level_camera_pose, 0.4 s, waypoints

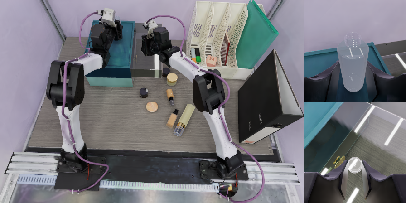R -29 713 713, -53 40 75, 84 9 54, 25. L -166 620 768, 24 -5 97, 97 1 -24, 40. Camera 834, 1 88 48, 100 -1 0
R493678428447540575584509554025 L458655442524495597597501476040

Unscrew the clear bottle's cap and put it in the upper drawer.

R493675427448540576584508553039 L458655442524495597597501476000
